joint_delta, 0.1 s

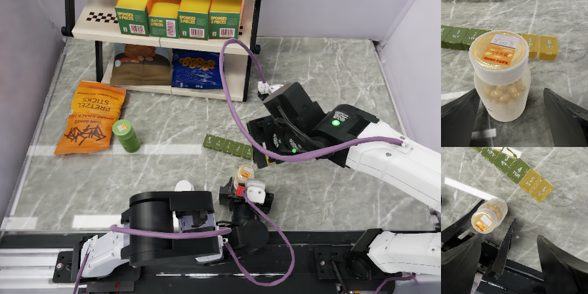R joints 43 79 62 -44 7 23, 234 -93 160, 46 26 -85, 35 -93 -10, 68. L joints -83 130 43 70 -73 -15, 205 -52 32, 99 -15 -8, -15 -99 2, 77. Camera -52 32 755, 45 -2 -89, -1 -100 2

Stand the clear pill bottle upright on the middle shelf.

R445454419639398327499 L500519501498490502501
